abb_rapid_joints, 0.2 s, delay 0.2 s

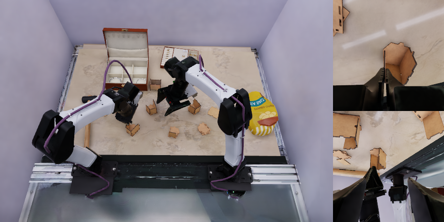R joints 38 113 102 -77 -17 97, 252 4 149, -17 25 -95, -85 -53 1, 68. L joints -33 81 51 -45 -4 -12, 215 172 64, 24 -8 -97, -34 -94 -1, 2. Camera -193 -7 960, 47 0 -88, 3 -100 2
T_ROB_R: MoveAbsJ [38.5,112.8,101.6,-76.7,-17.0,97.1], vmax, fine, tool0;
T_ROB_R: g_MoveTo 68.0;
T_ROB_L: MoveAbsJ [-33.0,81.4,50.9,-44.7,-4.0,-12.1], vmax, fine, tool0;
T_ROB_L: g_MoveTo 2.1;

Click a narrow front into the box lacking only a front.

T_ROB_R: g_MoveTo 68.3;
T_ROB_L: MoveAbsJ [-32.9,83.8,47.7,-45.6,-3.7,-11.9], vmax, fine, tool0;
T_ROB_L: g_MoveTo 0.0;
